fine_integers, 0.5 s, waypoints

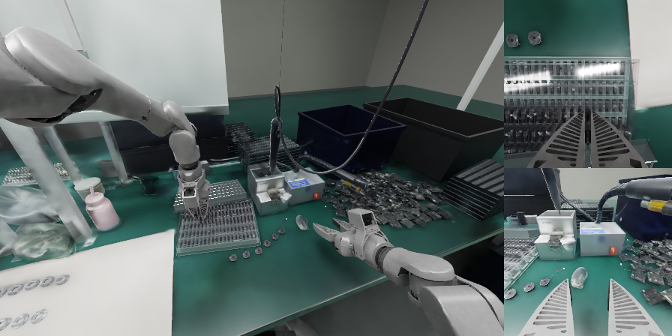R 368 -230 91, 84 22 -50, 26 -97 0, 67. L 427 220 67, 5 1 -100, -15 99 0, 6. Base. Camera -114 24 640, 84 0 -55, 0 -100 0
36799,-22953,9144,-25907,-3444,-15029,6664,42659,21975,6719,-2264,30800,131,602,0,0,0

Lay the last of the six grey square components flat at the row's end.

36793,-22954,9155,-25899,-3458,-15050,6836,42741,21921,7880,-2303,30802,137,64,1,-2,1
